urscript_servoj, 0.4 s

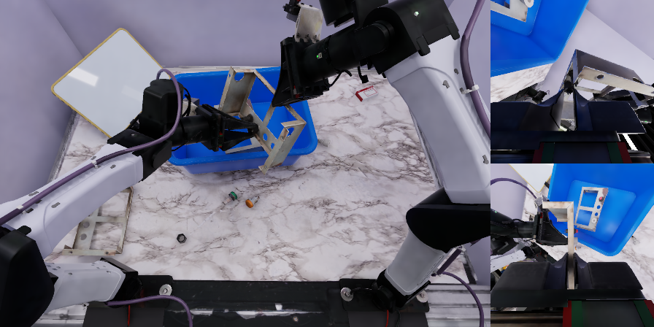R joints 31 109 133 -75 -16 16, 333 -35 316, 36 56 -75, 45 -80 -39, 11. L joints -24 82 54 0 35 -100, 318 31 229, 44 -81 -39, 55 -9 83, 20. Camera -24 32 715, 47 0 -89, 1 -100 1
servoj([0.5466, 1.8948, 2.3219, -1.3103, -0.2877, 0.2706]) # right
rq_move(224) # right
servoj([-0.4241, 1.4230, 0.9440, 0.0066, 0.6050, -1.7498]) # left
rq_move(197) # left

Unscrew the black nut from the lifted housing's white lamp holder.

servoj([0.5456, 1.8932, 2.3240, -1.3163, -0.2840, 0.2732]) # right
rq_move(255) # right
servoj([-0.4234, 1.4255, 0.9428, 0.0050, 0.5991, -1.7527]) # left
rq_move(137) # left
